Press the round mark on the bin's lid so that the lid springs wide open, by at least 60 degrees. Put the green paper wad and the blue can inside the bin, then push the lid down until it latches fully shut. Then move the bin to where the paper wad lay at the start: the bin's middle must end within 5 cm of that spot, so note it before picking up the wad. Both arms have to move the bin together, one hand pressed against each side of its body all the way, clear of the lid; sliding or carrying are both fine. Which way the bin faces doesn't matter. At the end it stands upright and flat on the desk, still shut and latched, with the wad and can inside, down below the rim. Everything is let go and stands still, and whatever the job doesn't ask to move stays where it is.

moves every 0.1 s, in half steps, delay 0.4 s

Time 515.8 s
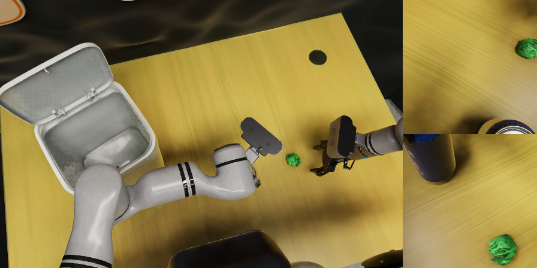C570 R581733318466594508523500597064e609662259 L529719304520596520572500430062e462634274

L479388517504502501490
L464392520
L457394524504502501490
L457394522506502500490
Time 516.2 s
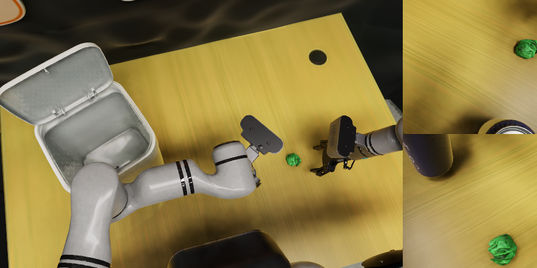C570 R581733318466594508523500597064e609662259 L528712304519596519572499430062e461631275

L457394522e469456498
L457394522504502501490e476456496
L456398520504502501490
L458396520504502499490
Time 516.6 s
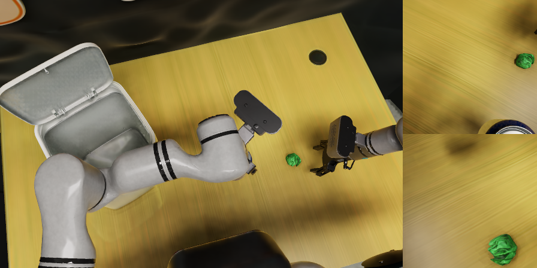C570 R581733318466594508523500597064e609662259 L521690308520596521570501429062e456619276

L457394522504500499490
L458394520504500499490
L460392519504502499490
L460392519504502501490
